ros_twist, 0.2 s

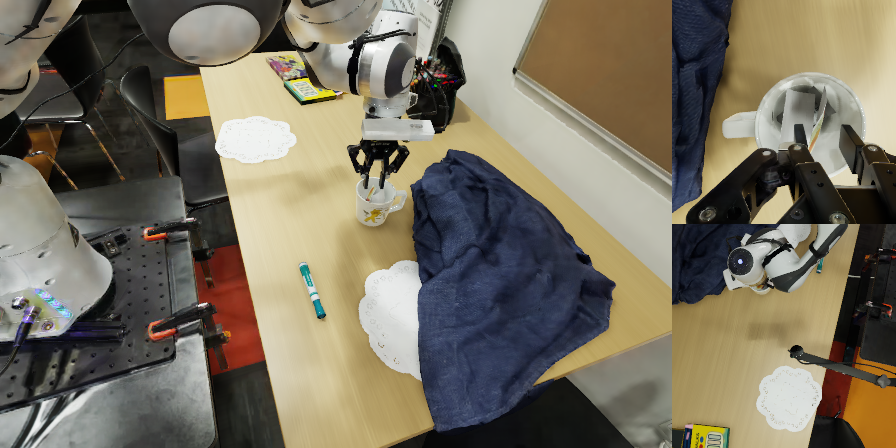R 610 98 107, -5 -17 -98, -97 25 0, 33. Camera 252 -468 650, 30 62 -72, 93 -36 8

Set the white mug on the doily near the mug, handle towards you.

twist: {linear: {x: 0.000, y: 0.012, z: 0.034}, angular: {x: -0.18, y: -0.01, z: -0.08}}
gripper: {position: 0.034}
